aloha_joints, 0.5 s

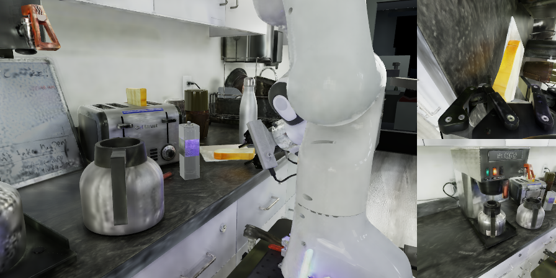R joints 0 17 -57 -156 132 123 -66, 335 -358 34, 82 -27 -51, 48 -17 86, 52. Camera -99 511 313, 54 -81 -23, -83 -55 0
[0.006, 0.297, -0.991, -2.720, 2.306, 2.141, -1.157, 0.59]

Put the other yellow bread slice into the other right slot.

[0.004, 0.297, -0.989, -2.721, 2.310, 2.134, -1.158, 0.00]
